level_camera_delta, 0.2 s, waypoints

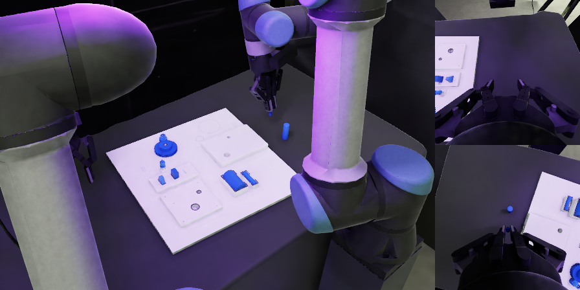R 144 746 1044, 20 97 -15, -62 0 -79, 11. L -321 742 735, 26 88 -40, -85 0 -53, 57. Camera 835, 0 65 76, 100 0 0

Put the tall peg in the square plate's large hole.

R420510434500500501489 L500500500500500500501
